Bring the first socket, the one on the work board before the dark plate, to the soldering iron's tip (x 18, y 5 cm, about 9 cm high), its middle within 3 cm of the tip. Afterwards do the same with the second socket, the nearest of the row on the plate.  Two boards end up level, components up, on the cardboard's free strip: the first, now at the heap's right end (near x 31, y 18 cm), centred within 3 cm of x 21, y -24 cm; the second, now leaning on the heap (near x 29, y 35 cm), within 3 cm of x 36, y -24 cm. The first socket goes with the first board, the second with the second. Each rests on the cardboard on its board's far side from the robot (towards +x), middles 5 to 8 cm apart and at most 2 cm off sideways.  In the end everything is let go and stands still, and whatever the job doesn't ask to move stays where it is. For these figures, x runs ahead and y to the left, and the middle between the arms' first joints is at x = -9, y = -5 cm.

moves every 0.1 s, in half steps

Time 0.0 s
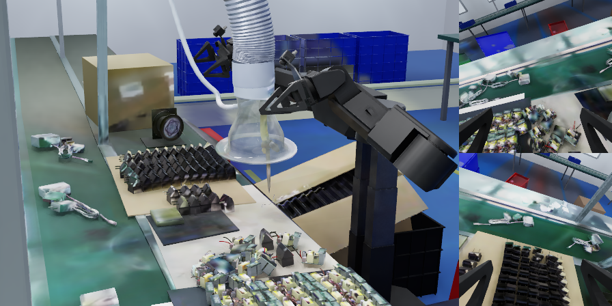C517 R476591778411537473462472588099e527602861 L520591633411535471480528594098e610602595

R502514492508490502500 L490532491500500487500
R503526484515482507500 L479564481500500473500
R500548479523474507500 L468606469500502458500
R498556466531462509500 L463626464500504452500
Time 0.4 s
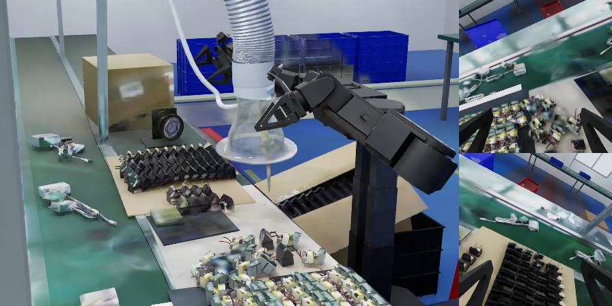C517 R476596772415534461449458575099e530604862 L516604631418550474491534594098e608603595

R500568454536456511500 L459644471503510449494
R498568451535452515500 L451650481508516448494
R500568446535448517494 L452654492508518446491e447504496
R503570444533448514494 L450652506511522445495e423504497
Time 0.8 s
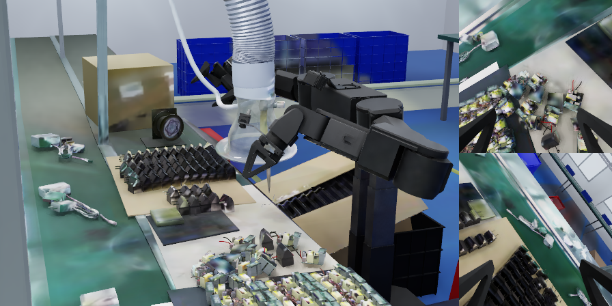C517 R479609759430537438434434535095e531605863 L508634630439578487516529594089e602605595

R503568442533448514493 L454648528509526442492
R505568437533446516500 L455636536509526444494
R509566431533442514495 L467626553505526435494
R510568434534444513500 L474606557500522431500
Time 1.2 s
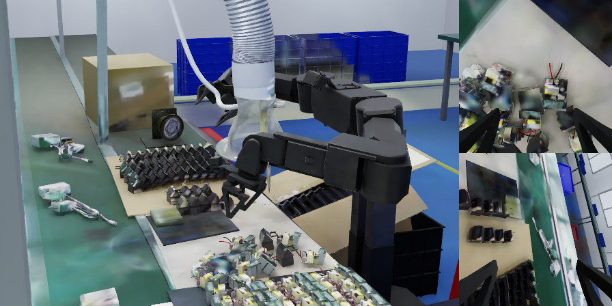C517 R483623747454547425438422489087e521606858 L503658638477597499543511589081e582607596

R508558433533444516495 L478564550495516442500e370480535
R512552433533442516500 L491542537491508449500e386448542
R512552433533444516495 L500526508488504471500
R512550435535444517500 L497534501493502487500
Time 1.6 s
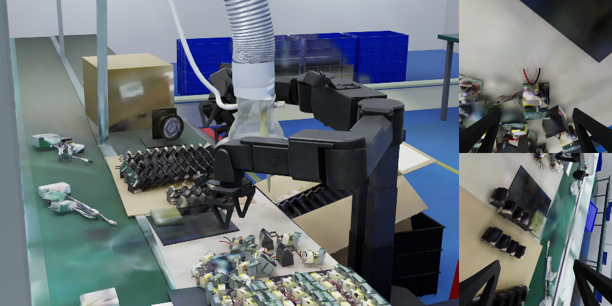C517 R488637735481563425462425446081e505607845 L502666645505600497551500586081e563602602

R518554434538442514495 L506532502499500491500e480484511
R521552433536444513500 L504524501500500494500e484474512
R523554434538444514495 L496500499
R528556437541444515500 L489490501
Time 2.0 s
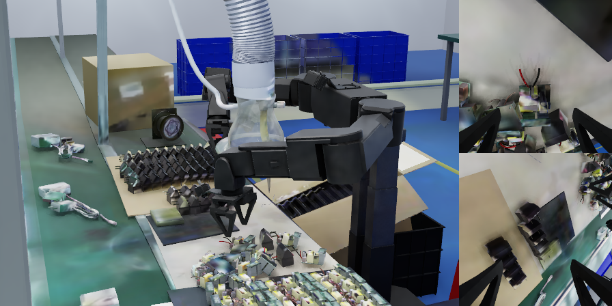C517 R493650724502582443499443418075e490606823 L504671645509600497550498587081e562599603

R525552439541446515500 L492498504e486468512
R526550443542446513500e458432357 L494498505e483460516
R520548456538454512500e476416373 L495494496494502500500
R506544468535462515500
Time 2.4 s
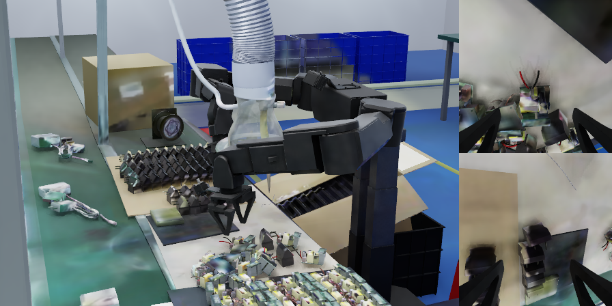C517 R497660714510595469535468412074e482597799 L503670645509600496551499586081e560595605

R505544476519478506500 Le492468512
R505546483508492502500 Le490462514
R500526492 L499496496
R501516496e498500487 L497498501
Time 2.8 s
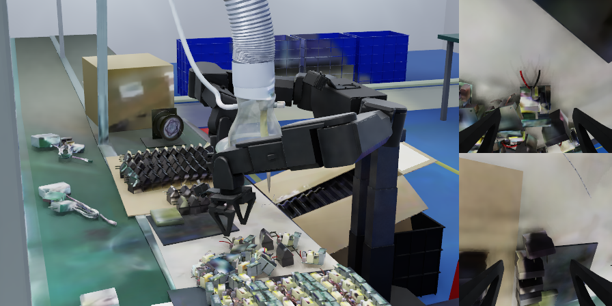C517 R498666712510596475541473413074e481595791 L503670645509599496551499586081e559592606

R500502494e502490488
hold
R498494493
R500496494
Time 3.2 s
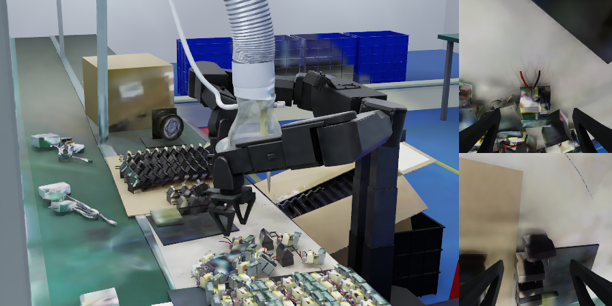C517 R498667712510596475541473413074e481595790 L503670645509600496550499586081e559591606

R500496494
R499498497
hold
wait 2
R499504497503500499500 L503520499495498494495
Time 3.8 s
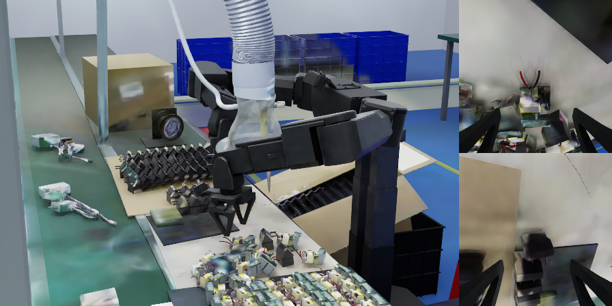C517 R498667711510596475541473413074e481594789 L503671645509599496550499587080e558591607

R495508496 L507540498493496487495
R498526493503500499500 L509548499495500490500
R502544492 L513550498500500494500
R505554491 L514538496
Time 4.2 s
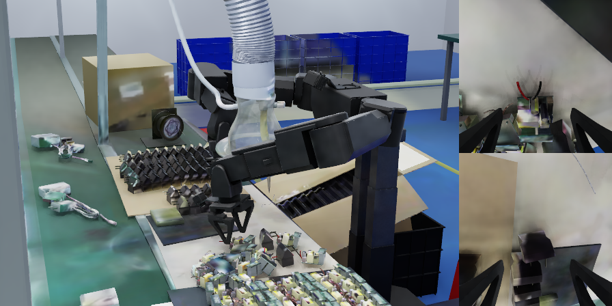C517 R498670709510597476541474413074e480596787 L503677645513599494550499587076e555593608

R510558495 L510528495
R503540497 L506518494
R501526496 L508514496
R501516498 L508512496
